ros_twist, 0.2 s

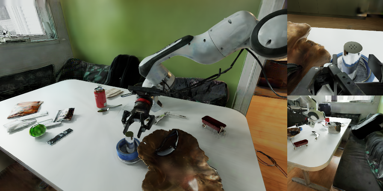R 602 347 76, -48 80 -35, 86 51 -1, 57. Camera 242 568 439, 71 -56 -43, -63 -77 -3

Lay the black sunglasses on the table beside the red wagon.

twist: {linear: {x: 0.025, y: -0.092, z: 0.077}, angular: {x: -0.04, y: -0.02, z: -0.02}}
gripper: {position: 0.058}
